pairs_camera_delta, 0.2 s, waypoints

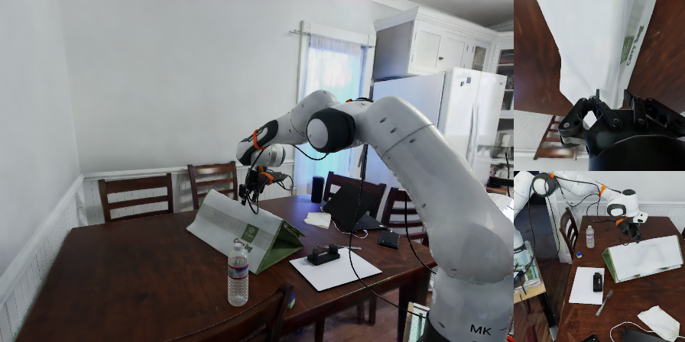R -36 138 1153, -22 89 39, -72 12 -69, 60. Camera 588, 2 -98 -21

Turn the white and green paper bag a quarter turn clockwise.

position x=-9 y=+20 z=+18 rotation rx=+1.4 ry=+0.3 rz=+0.7 grip=+1
